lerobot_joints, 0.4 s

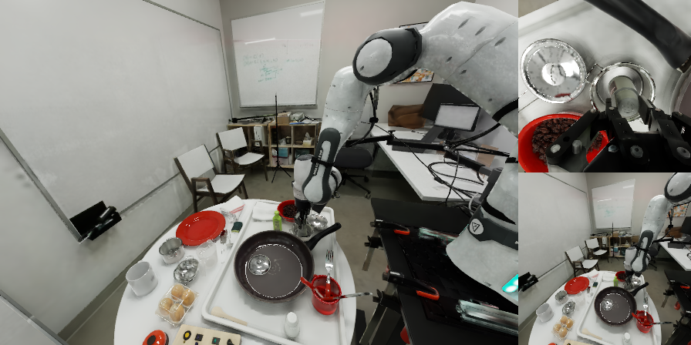R joints -31 53 2 -121 -10 173 0, 456 -231 72, 0 2 -100, 34 94 1, 34. Camera 400 435 694, 31 -83 -45, -95 -31 -8
{"j1.pos": -31.4, "j2.pos": 53.4, "j3.pos": 2.3, "j4.pos": -120.7, "j5.pos": -9.7, "j6.pos": 173.1, "j7.pos": 0.3, "grip.pos": 39}

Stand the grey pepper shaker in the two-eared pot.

{"j1.pos": -29.9, "j2.pos": 53.7, "j3.pos": 1.1, "j4.pos": -120.7, "j5.pos": -9.1, "j6.pos": 174.3, "j7.pos": 1.9, "grip.pos": 58}
